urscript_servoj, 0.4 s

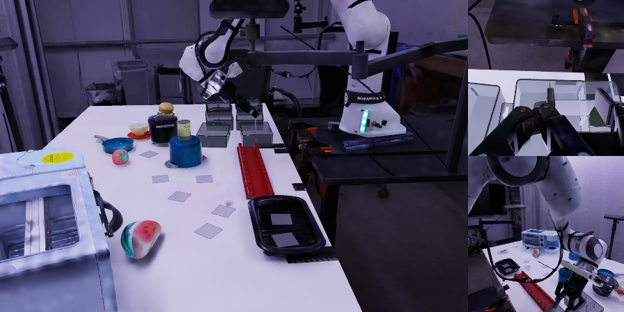R joints -31 36 17 -112 -20 96 -3, 354 -142 111, -77 0 -63, -3 100 3, 48. Camera 500 1313 534, -4 -92 -38, -100 5 0
servoj([-0.5365, 0.6286, 0.3008, -1.9622, -0.3422, 1.6811, -0.0455])
rq_move(116)

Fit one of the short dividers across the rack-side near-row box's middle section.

servoj([-0.5382, 0.6417, 0.3004, -1.9610, -0.3441, 1.6942, -0.0424])
rq_move(153)
